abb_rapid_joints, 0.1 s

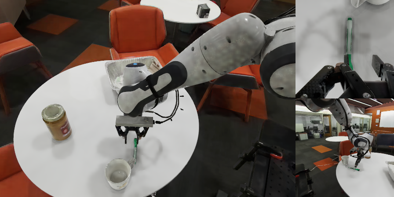R joints 4 64 -1 -80 23 134 44, 656 85 44, -15 27 -95, 86 51 1, 46. Camera 412 458 769, 31 -63 -71, -86 -51 7
MoveAbsJ [3.9,63.5,-1.2,-80.2,23.5,133.6,43.9], vmax, fine, tool0;
g_MoveTo 46.1;

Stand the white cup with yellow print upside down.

MoveAbsJ [6.5,53.5,-1.6,-91.0,24.2,134.3,46.1], vmax, fine, tool0;
